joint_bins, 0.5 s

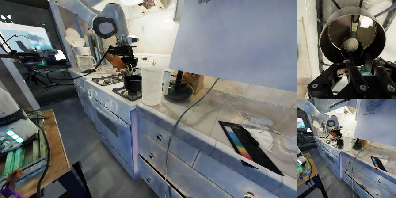R joints -4 7 -9 -116 14 140 -35, 640 -119 167, 32 7 -95, -24 97 -1, 30. Camera 203 -699 312, 64 60 -48, 69 -72 2

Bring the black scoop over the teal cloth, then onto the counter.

127 148 130 118 136 152 123 153
